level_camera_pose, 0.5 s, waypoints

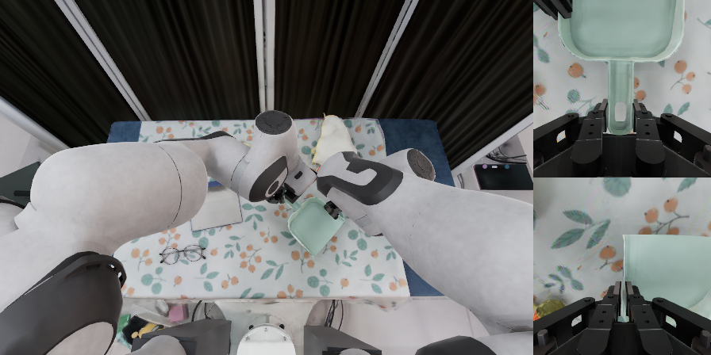R 157 791 250, -34 94 6, -60 -17 -78, 5. L 26 780 281, 8 99 -9, -69 -1 -72, 23. Camera 871, -3 92 40, 100 3 0
R539698313466594506440483422005 L506695320508599491431499428023

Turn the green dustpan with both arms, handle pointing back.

R529697320466594492474483405000 L496695315512599496463500407000
